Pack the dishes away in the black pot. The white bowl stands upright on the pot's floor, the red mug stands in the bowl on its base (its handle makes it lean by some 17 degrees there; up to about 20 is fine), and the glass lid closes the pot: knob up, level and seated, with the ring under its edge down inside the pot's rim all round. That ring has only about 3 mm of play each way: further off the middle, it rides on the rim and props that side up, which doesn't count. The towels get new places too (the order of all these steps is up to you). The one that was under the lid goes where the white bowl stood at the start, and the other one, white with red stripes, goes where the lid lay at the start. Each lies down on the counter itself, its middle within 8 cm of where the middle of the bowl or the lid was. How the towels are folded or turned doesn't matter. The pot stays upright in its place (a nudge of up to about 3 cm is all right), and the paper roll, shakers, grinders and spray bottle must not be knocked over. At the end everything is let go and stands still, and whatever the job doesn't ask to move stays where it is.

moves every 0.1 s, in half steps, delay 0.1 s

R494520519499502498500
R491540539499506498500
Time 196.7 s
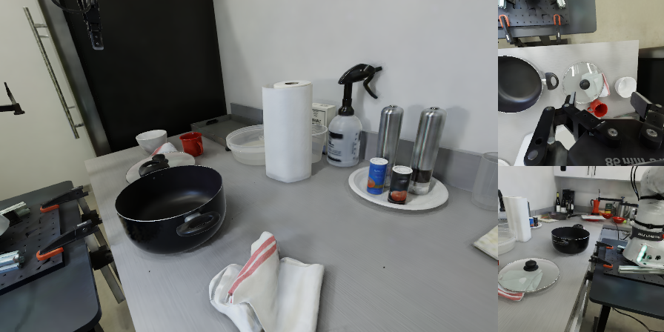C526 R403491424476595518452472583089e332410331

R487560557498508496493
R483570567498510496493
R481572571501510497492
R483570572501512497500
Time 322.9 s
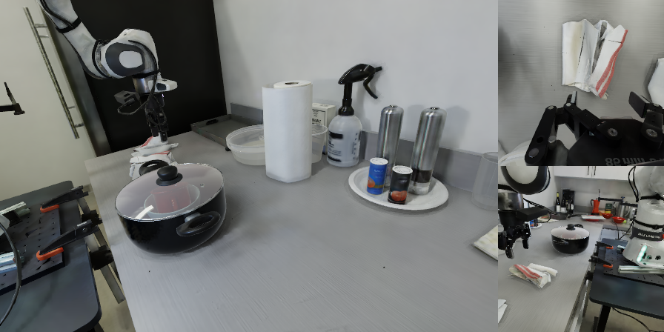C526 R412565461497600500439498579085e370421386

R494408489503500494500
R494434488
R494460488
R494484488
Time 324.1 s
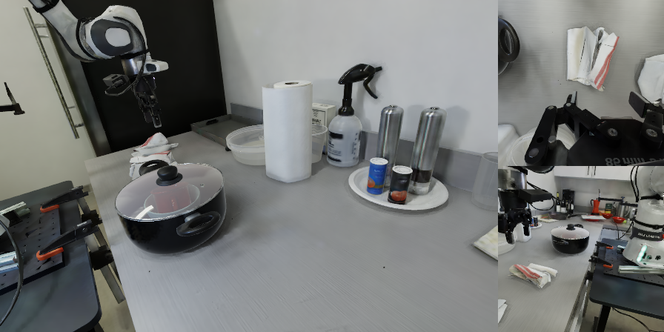C526 R411554459499600501439499579085e366415378

R503498505
R502500504
hold
hold
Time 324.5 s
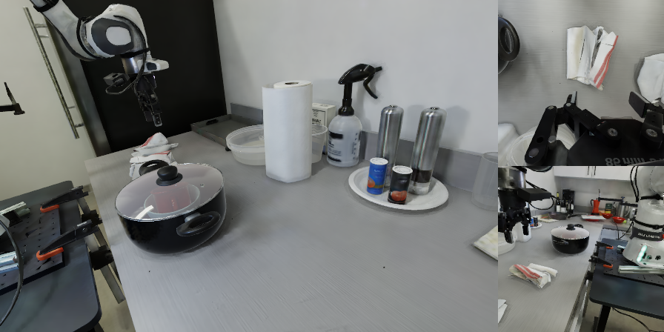C526 R411553459499600501439499579085e366415378

hold
hold
hold
hold
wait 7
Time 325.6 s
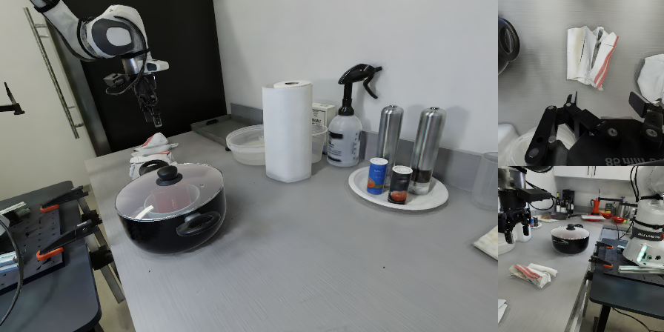C526 R411554459499600501439499579085e366415378

done
